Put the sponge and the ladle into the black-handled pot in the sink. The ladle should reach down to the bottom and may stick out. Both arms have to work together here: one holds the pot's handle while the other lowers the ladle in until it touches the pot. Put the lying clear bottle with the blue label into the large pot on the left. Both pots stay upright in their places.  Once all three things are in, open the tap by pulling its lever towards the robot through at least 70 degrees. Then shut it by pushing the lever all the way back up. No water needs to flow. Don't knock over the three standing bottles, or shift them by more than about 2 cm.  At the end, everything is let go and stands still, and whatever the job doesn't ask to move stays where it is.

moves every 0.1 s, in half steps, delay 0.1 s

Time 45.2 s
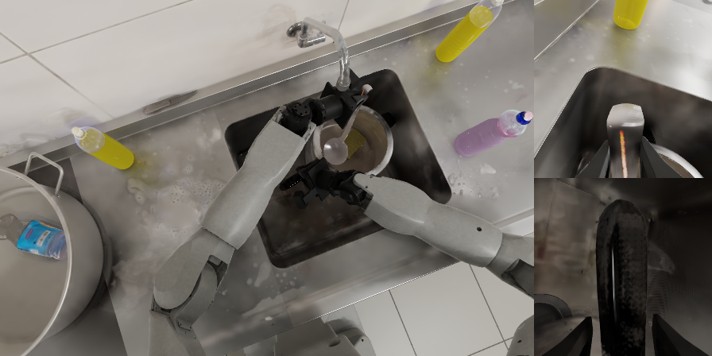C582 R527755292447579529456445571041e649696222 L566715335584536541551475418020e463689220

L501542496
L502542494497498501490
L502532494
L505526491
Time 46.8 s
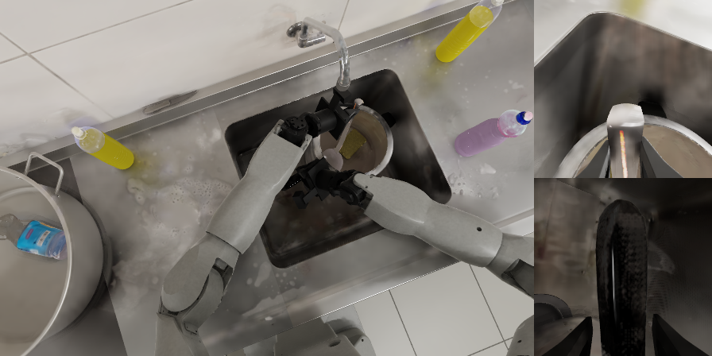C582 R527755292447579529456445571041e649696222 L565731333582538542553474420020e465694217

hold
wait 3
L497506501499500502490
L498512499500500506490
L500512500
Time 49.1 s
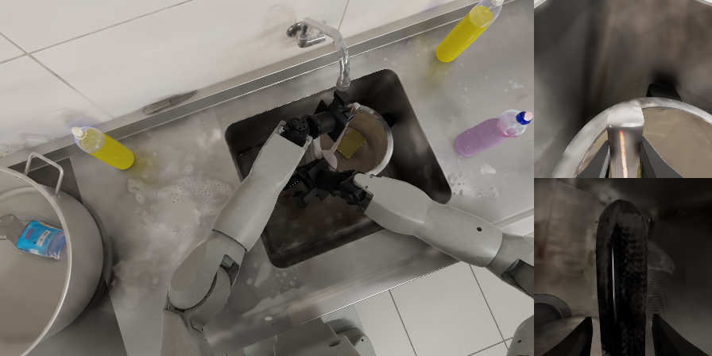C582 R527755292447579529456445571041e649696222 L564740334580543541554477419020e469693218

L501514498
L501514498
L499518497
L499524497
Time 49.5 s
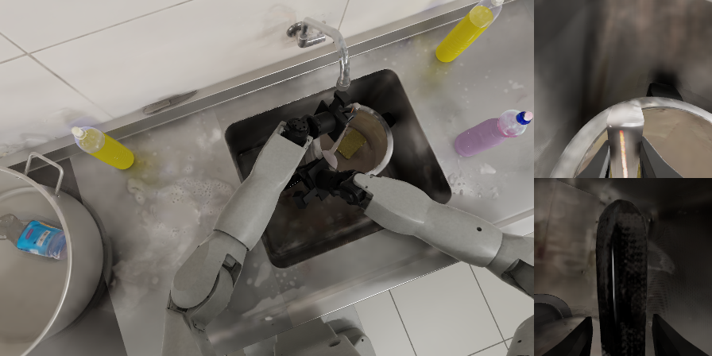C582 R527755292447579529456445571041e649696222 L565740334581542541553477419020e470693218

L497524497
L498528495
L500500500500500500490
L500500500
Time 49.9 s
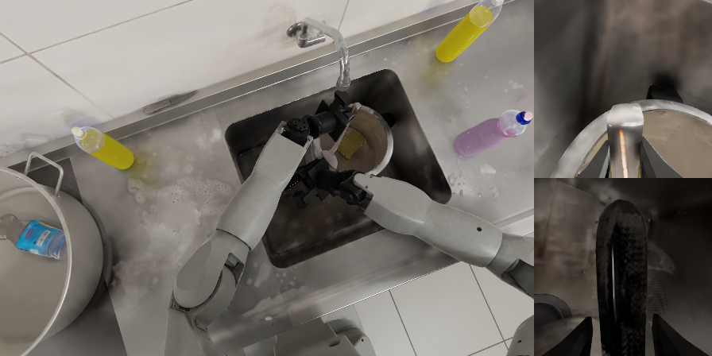C582 R527755292447579529456445571041e649696222 L566741334582541541553477418020e471693218

hold
hold
L496504499
L496504499500500500529
L498502499500500500529
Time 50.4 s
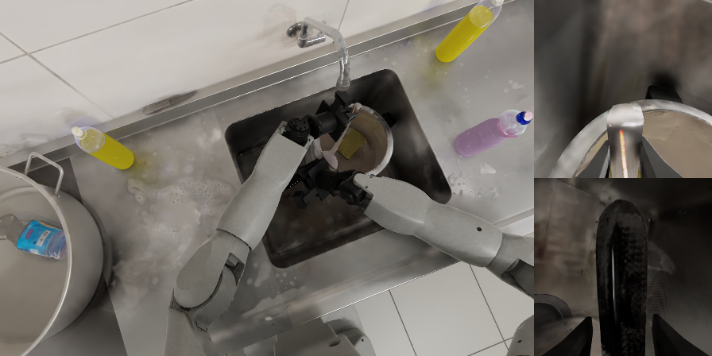C582 R527755292447579529456445571041e649696222 L566741334582541541552477418025e472693218

L500502500500500500522
hold
hold
hold
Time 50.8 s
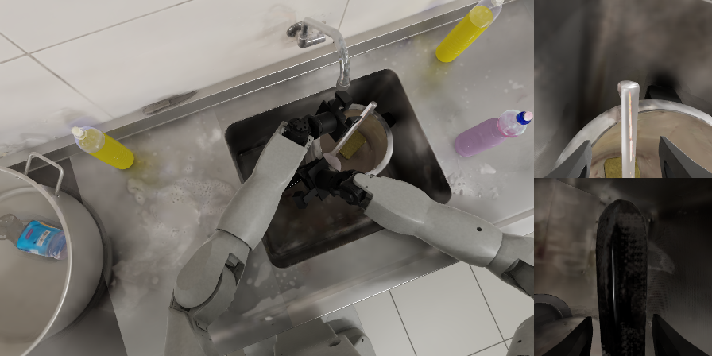C582 R527755292447579529456445571041e649696222 L566741334582541541552477418046e472694218

hold
L487494495
L474488489499500502500
L451474478498502506500
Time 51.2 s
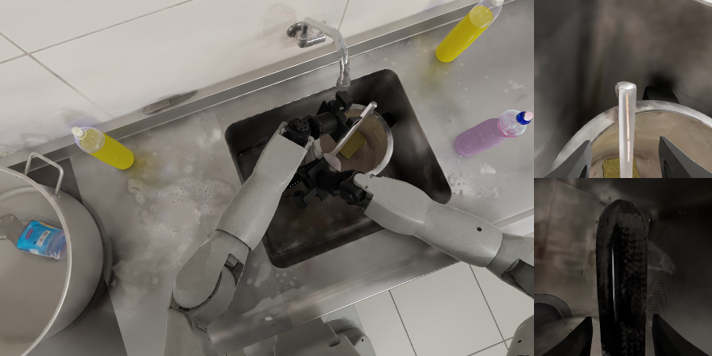C582 R527755292447579529456445571041e649696222 L566739332582541539551477417046e468694217

L427466473497504508500
L407452468497506509500
L396440471497508514500
L396430471499510515500
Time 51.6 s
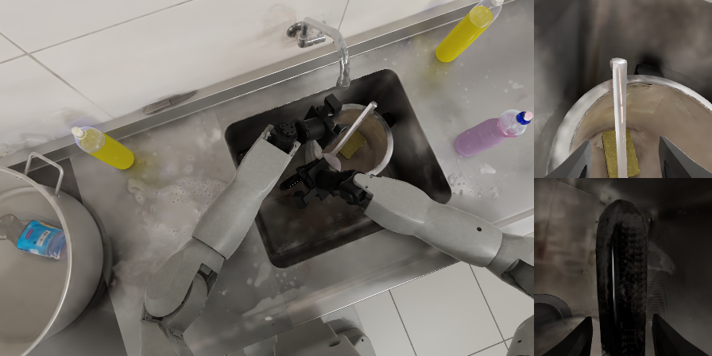C582 R527755292447579529456445571041e649696222 L552733325581548535549478416046e452692214

L400426470499512515500e406462483
L403426469496512516500e414460484
L403430469496512518500
L405436463496514518500
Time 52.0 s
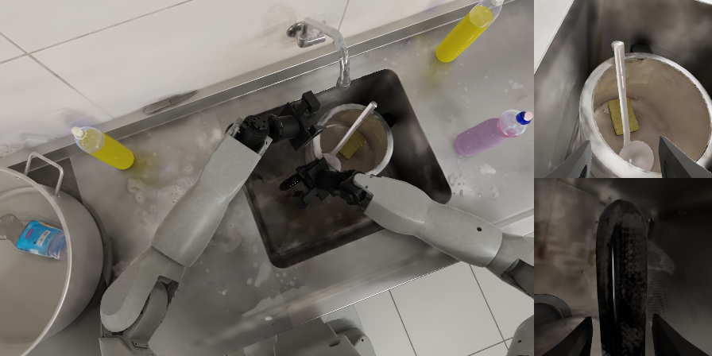C582 R527755292447579529456445571041e649696222 L534719318578557525543480412046e434683212

L400428470498514518500
L399422474498512518500
L399424472499512521500
L403424469499514521500
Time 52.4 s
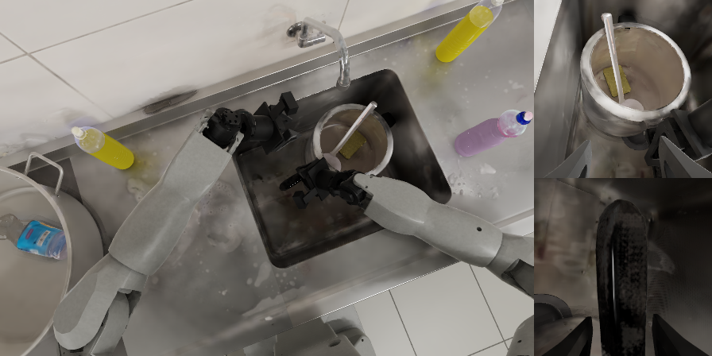C582 R527755292447579529456445571041e649696222 L518708312574566517537482409046e422672210

L403426469497514520500
L405424474498514518500
L407424475498514518500
L424436481498510516500
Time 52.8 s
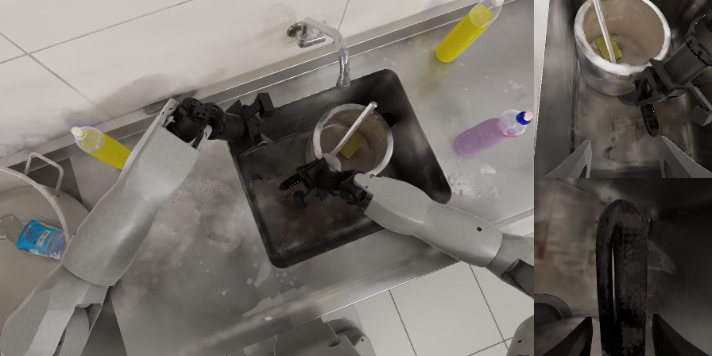C582 R527755292447579529456445571041e649696222 L498694304565576505528483406046e410656207

L440448485500508513500
L469470493500504506500
L491492497
L503504497
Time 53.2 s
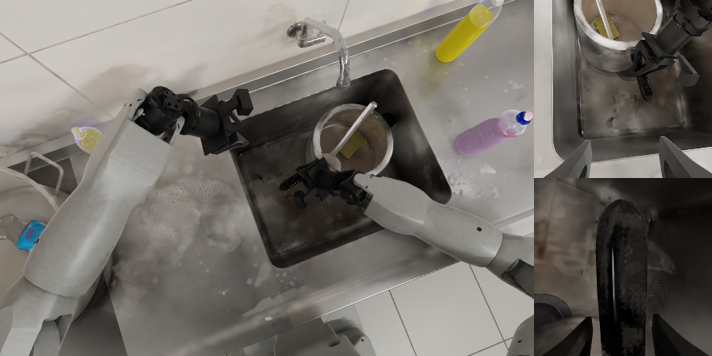C582 R527755292447579529456445571041e649696222 L490686302561580503526484405046e405647205

L503506497
L503502497
hold
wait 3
R500500500500500500524
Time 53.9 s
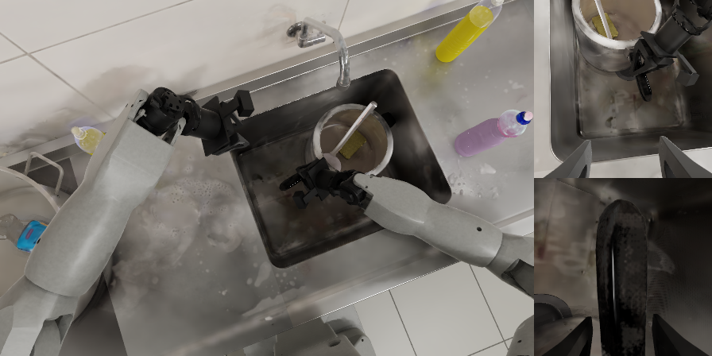C582 R527755292447579529456445571041e649696222 L490687302560580503526484405046e405647205

R502500501500500500524
R502500501500500500520
hold
hold
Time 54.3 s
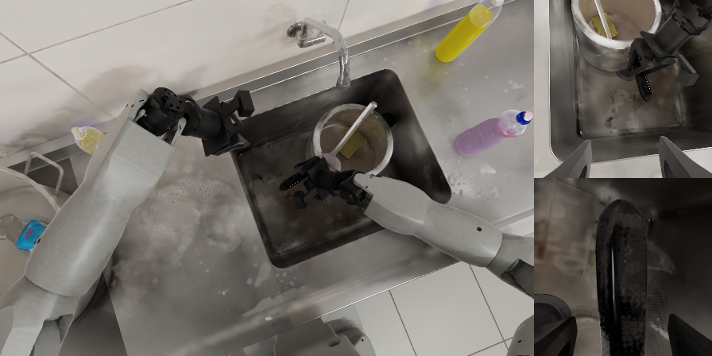C582 R527755292447579529456445571063e650696222 L490687302561580503526484405047e405647205

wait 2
R509474493
R520448486
R535418479499500497500
R546404478
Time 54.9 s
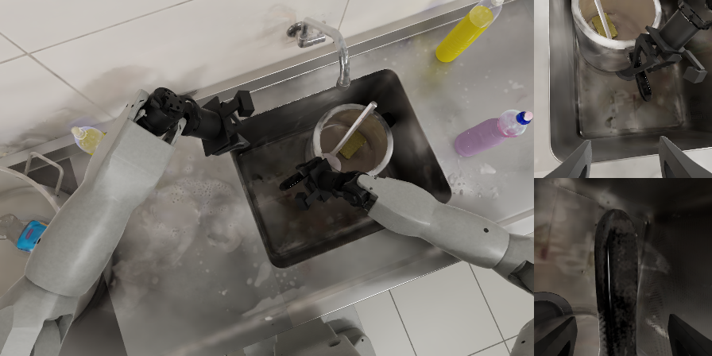C582 R528749290446579529456445571063e652693223 L490687302560580503526484405047e405647205

R539416480
R531436484
R520456503499498504500
R511462521498496510500e513488494
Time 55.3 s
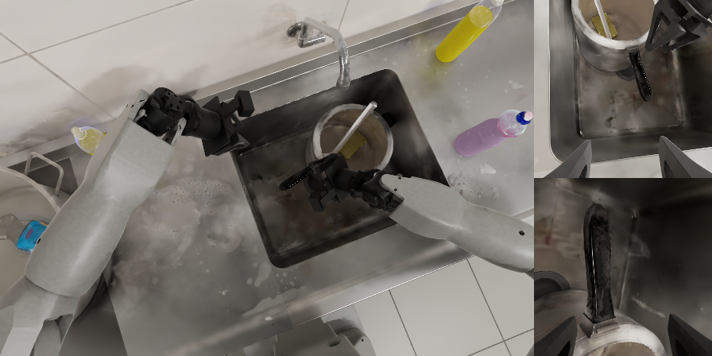C582 R535732288446579529456444571063e661683223 L490687302560580503526484405047e405647205

R507462532500496511509e506494496
R509470533501500509509
R509462533499500508505
R513442545499500508500
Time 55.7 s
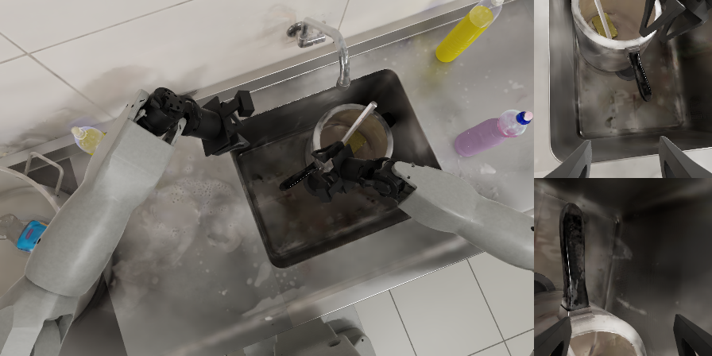C582 R535724294439574527460441570071e662681223 L490687302560580503526484405047e405647205

R521418565501500509500
R521402576504500512500
R521400576504500512500
R523406572502498511500
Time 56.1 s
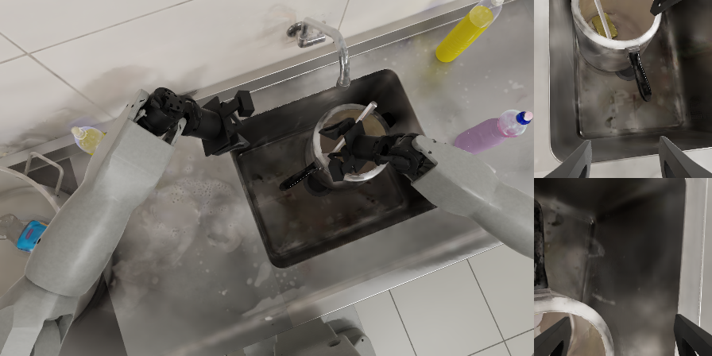C582 R539709305434570528464438569071e662678226 L490687302560580503526484405047e405647205

R521406571502498513500e486498522
R520402573502500513500e478504524
R514404573502500513500
R507410569500498513500
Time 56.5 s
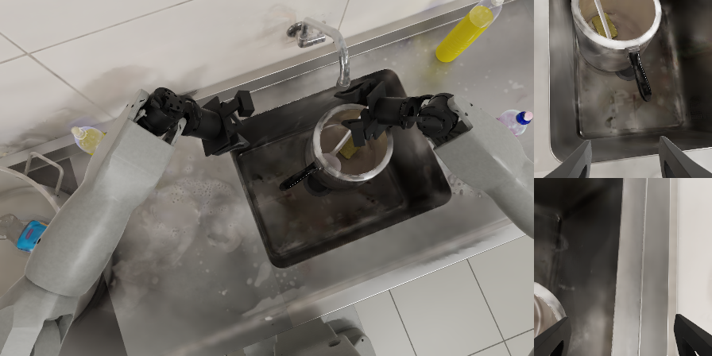C582 R544688321428563528469434568071e659675232 L490687302560580503526484405047e405647205

R506406577502498513500
R506398583503500514500
R497404586503500514500
R488414587502498513500
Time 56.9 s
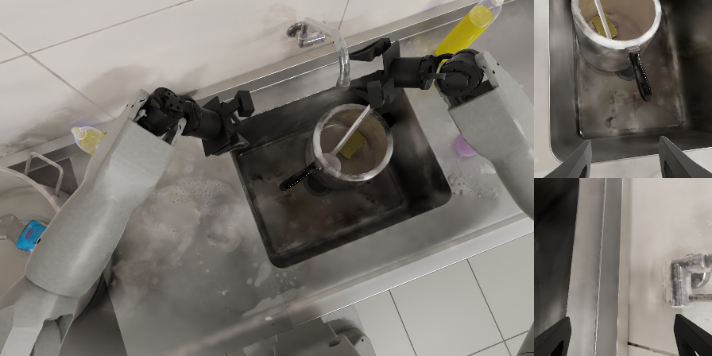C582 R546673335423558528473432568071e653675239 L490687302560580503526484405047e405647205

R482446562500498511500e439512546
R480476533500500506500e456514527
R481500512
R485508507
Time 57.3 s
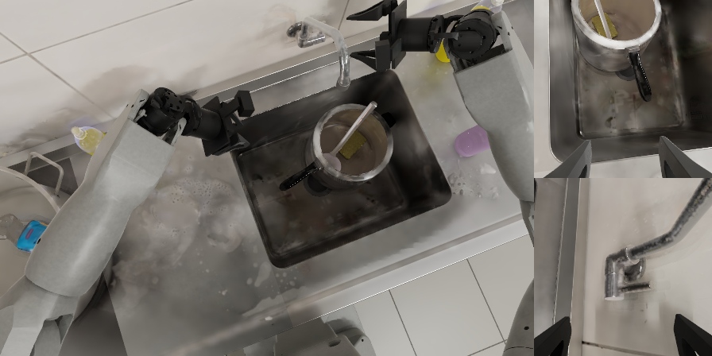C582 R543663346420552529478429567071e643676247 L490687302560580503526484405047e405647205

R491504512
R491496514
R491494514502498501500
R493498508
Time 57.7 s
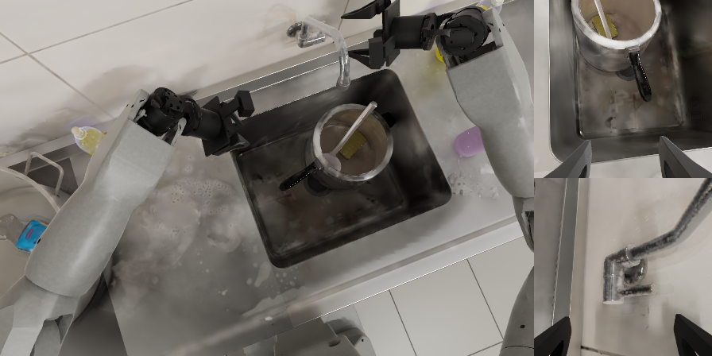C582 R541663348420552528477429567071e640677249 L490687302560580503526484405047e405647205

R496504501
R498504499
hold
hold
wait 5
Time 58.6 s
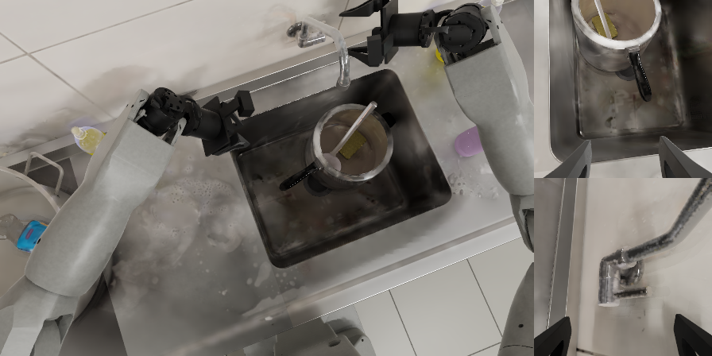C582 R541664348420553528477429567071e639677250 L490687302560580503526484405047e405647205

R485512507499502502500
R469522516
R456530516
R453528513
R459518513
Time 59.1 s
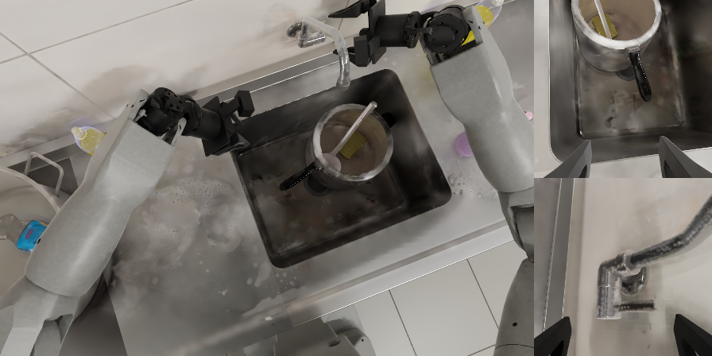C582 R534670351420553527477430568071e634679251 L490687302560580503526484405047e405647205

R465514513
R476512506
R483514500
R498516482
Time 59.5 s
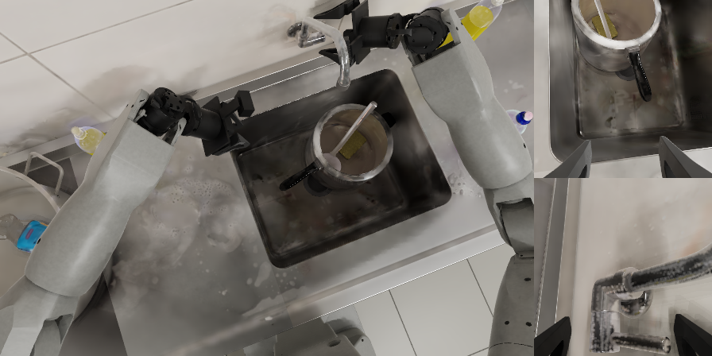C582 R529672352419552528477430567071e630681252 L490687302560580503526484405047e405647205

R508516467
R514522456498500499485
R518522462498500499484
R515522476497500497491e518512481
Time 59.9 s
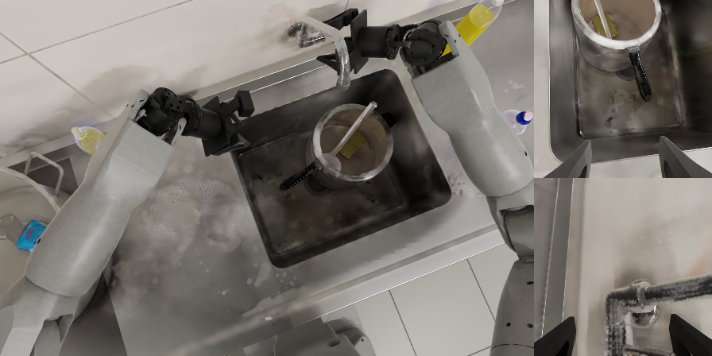C582 R529672346418550529479427565055e634683249 L490687302560580503526484405047e405647205

R511524481497500497487
R511522481497500497487
R509526480497500497489
R509528482
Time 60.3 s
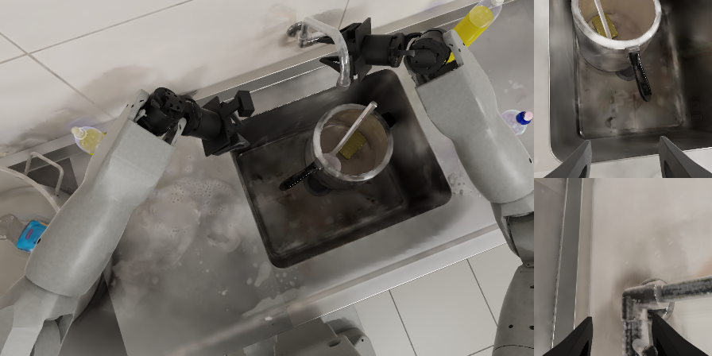C582 R531674344418550529479428566041e636684247 L490687302560580503526484405047e405647205

R508526484
R507520488
R505522491
R506522494
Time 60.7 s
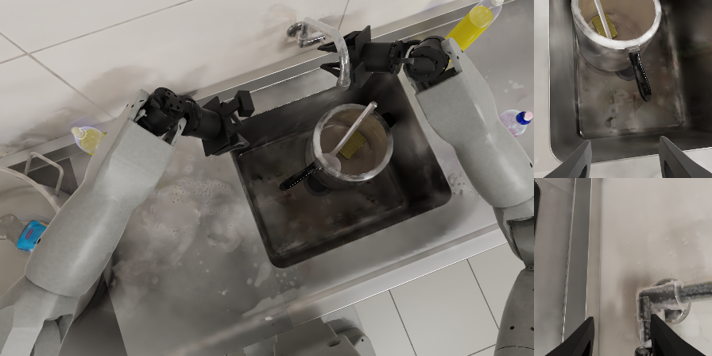C582 R531676342419551528478428566039e638685245 L490687302560580503526484405047e405647205

R506524494
R505520493
R504516495
R504512495
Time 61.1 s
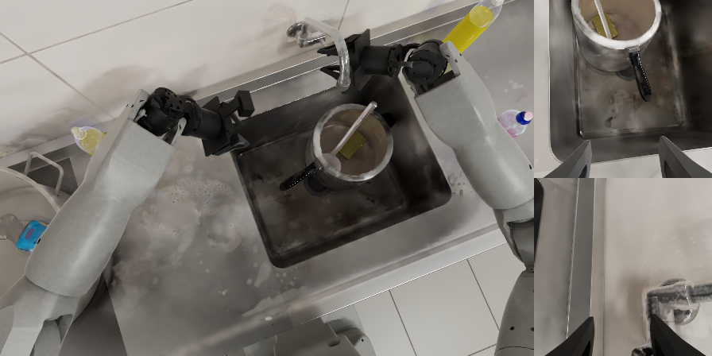C582 R531678341418551528478428566039e638685244 L490687302560580503526484405047e405647205

R503510497
R503510497
R503510497
R503508497
R503506499
